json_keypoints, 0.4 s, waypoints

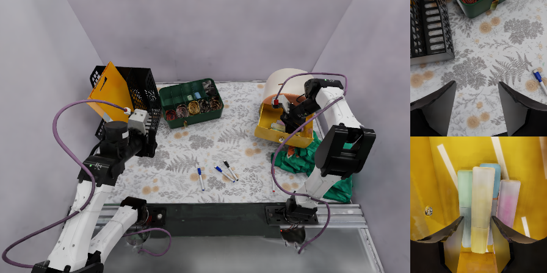R 336 -319 135, 8 42 -90, 94 -34 -7, 37. L 228 250 221, 78 -21 -59, -26 -97 0, 57. Camera -129 24 849, 52 2 -86, 0 -100 -2
{"right": {"points": [326.1, -370.0, 243.3, 309.7, -309.8, 137.0, 362.7, -328.9, 133.0]}, "left": {"points": [134.4, 275.6, 291.5, 218.2, 212.8, 221.2, 238.4, 287.6, 221.2]}}

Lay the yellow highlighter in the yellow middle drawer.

{"right": {"points": [318.1, -367.9, 253.8, 302.4, -303.5, 149.8, 356.1, -322.0, 145.8]}, "left": {"points": [134.6, 275.5, 291.4, 218.3, 212.7, 221.2, 238.6, 287.3, 221.2]}}
